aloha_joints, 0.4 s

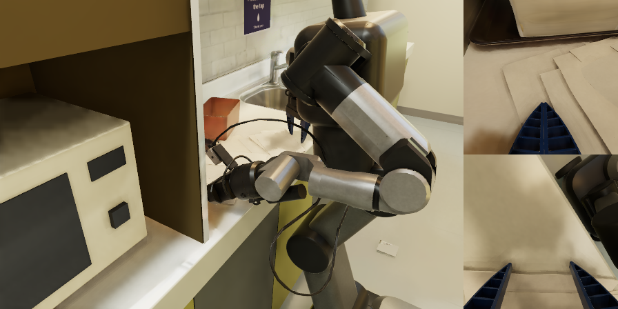R joints -35 -72 47 -144 -63 89 109, 203 -221 16, -1 -3 -100, -82 57 -1, 71. L joints 49 16 -4 -140 -161 -25 -81, 273 259 14, 86 -6 -51, -6 -100 1, 0. Camera -229 878 554, 48 -74 -47, -84 -55 0
[0.860, 0.272, -0.070, -2.446, -2.802, -0.428, -1.422, 0.00, -0.604, -1.264, 0.815, -2.513, -1.095, 1.554, 1.909, 0.69]

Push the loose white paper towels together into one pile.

[0.774, 0.289, 0.048, -2.382, -2.762, -0.454, -1.472, 0.00, -0.686, -1.139, 0.850, -2.463, -1.092, 1.635, 1.954, 0.68]
